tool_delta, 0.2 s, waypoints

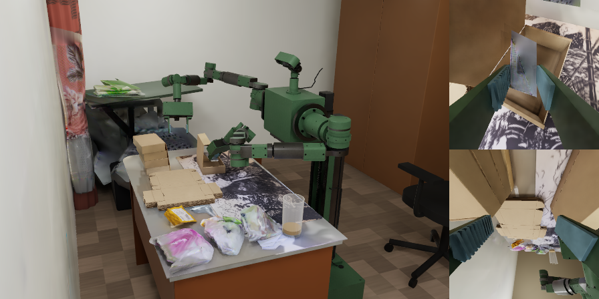R -240 662 2093, 5 88 -48, 97 8 24, 86. L -59 791 2060, -44 73 52, 77 1 64, 35. Camera 876, 0 34 94, 100 0 0

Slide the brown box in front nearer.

R500499501500500500500 L507507510499500499493
